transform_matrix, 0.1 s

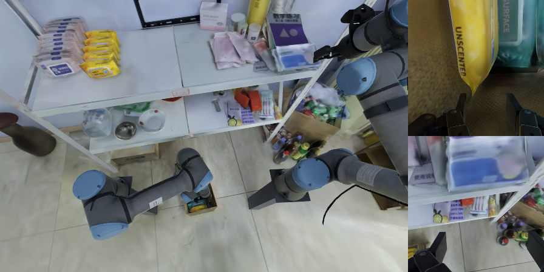R 378 -493 1180, 49 -1 -87, -1 -100 1, 87. L 7 -52 139, -30 -18 -94, 94 9 -32, 46. Camera -180 -3 1691, 45 -2 -89, -5 -100 0
right matrix: 0.871 -0.005 0.492 0.378 0.000 -1.000 -0.011 -0.493 0.492 0.009 -0.871 1.180; gripper: 0.087
left matrix: -0.142 0.944 -0.298 0.007 0.980 0.091 -0.177 -0.052 -0.140 -0.317 -0.938 0.139; gripper: 0.046

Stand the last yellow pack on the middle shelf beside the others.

left matrix: -0.143 0.943 -0.300 0.006 0.981 0.094 -0.173 -0.048 -0.135 -0.319 -0.938 0.127; gripper: 0.045
